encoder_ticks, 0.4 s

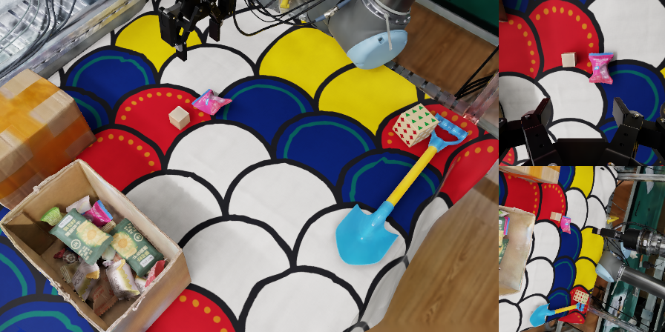R joints -28 -109 106 -92 -87 69, 396 -61 203, 10 1 -99, -99 9 -10, 74. Camera 784 327 744, -41 -28 -87, -62 79 4
1728,812,3250,1005,1062,2836,74

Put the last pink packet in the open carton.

1697,781,3437,859,1065,2817,74
